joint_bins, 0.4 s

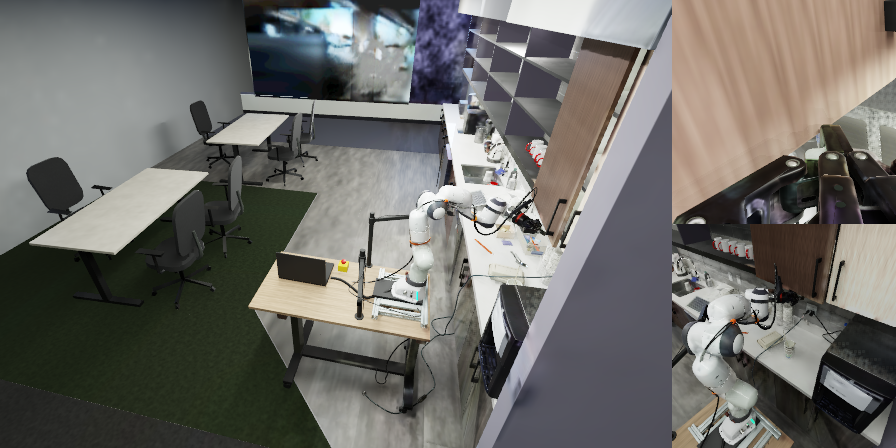R joints 13 -13 9 -122 -90 118 -58, 621 54 601, 76 -64 -13, -65 -72 -24, 0. Camera -116 -1711 1646, -20 82 -54, 97 24 0

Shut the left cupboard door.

128 128 128 127 128 128 128 0
